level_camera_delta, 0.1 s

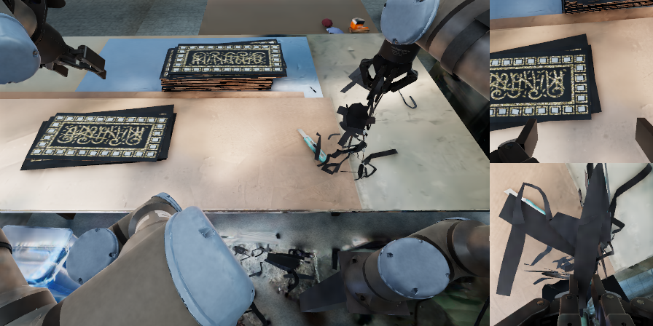R 340 421 505, 0 100 0, 90 0 -45, 15. L -389 341 497, 0 88 48, 100 4 -6, 88. Camera 763, -1 82 57, 100 1 0

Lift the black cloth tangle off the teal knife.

R533446484500500500485
